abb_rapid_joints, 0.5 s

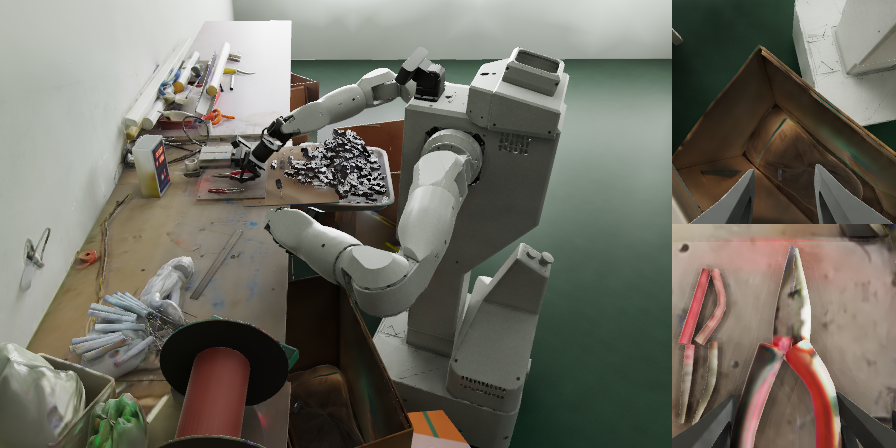R joints -82 -37 92 96 -114 -33 -43, 705 -15 37, 59 27 -76, 41 -91 0, 59. L joints 77 96 -93 -130 30 11 65, 327 280 20, -12 -56 -82, -98 21 0, 37. Camera -223 1478 1021, 30 -77 -56, -93 -37 0
T_ROB_R: MoveAbsJ [-82.1,-37.1,91.9,95.8,-114.3,-33.5,-43.0], vmax, fine, tool0;
T_ROB_R: g_MoveTo 59.4;
T_ROB_L: MoveAbsJ [76.7,95.5,-93.0,-129.6,30.3,10.7,65.0], vmax, fine, tool0;
T_ROB_L: g_MoveTo 37.1;

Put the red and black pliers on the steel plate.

T_ROB_R: MoveAbsJ [-81.0,-37.0,92.4,95.4,-113.8,-33.3,-42.7], vmax, fine, tool0;
T_ROB_R: g_MoveTo 70.1;
T_ROB_L: MoveAbsJ [80.6,84.9,-88.8,-130.2,42.4,33.1,53.1], vmax, fine, tool0;
T_ROB_L: g_MoveTo 38.5;
